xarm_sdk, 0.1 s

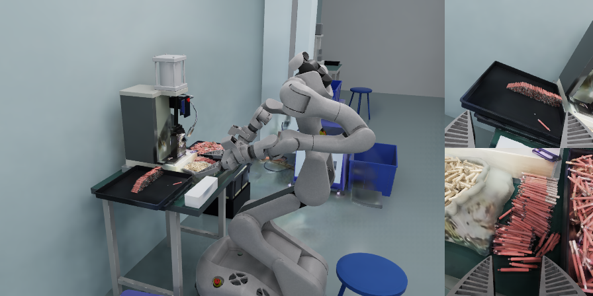R 421 -205 9, 55 14 -82, 26 -97 0, 62. L 352 256 180, 93 0 -38, 13 -93 33, 119. Camera -316 1663 825, 35 -87 -34, -93 -38 0
right.set_servo_cartesian([420.8, -205.1, 9.3, 179.7, -34.8, 15.1])
right.set_gripper_position(439)
left.set_servo_cartesian([352.1, 256.3, 180.0, 138.9, -60.0, 45.3])
left.set_gripper_position(840)

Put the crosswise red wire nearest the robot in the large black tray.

right.set_servo_cartesian([422.1, -204.9, 4.3, 180.0, -34.9, 14.7])
right.set_gripper_position(446)
